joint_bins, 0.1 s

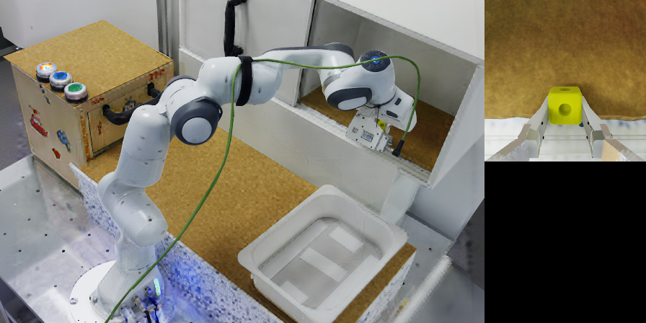R joints -10 17 -24 -85 26 123 1, 660 -344 278, 48 -2 -88, 2 -100 3, 32. Camera -556 -818 1198, 58 47 -66, 67 -74 6

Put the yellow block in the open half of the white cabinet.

128 130 128 129 128 129 129 0
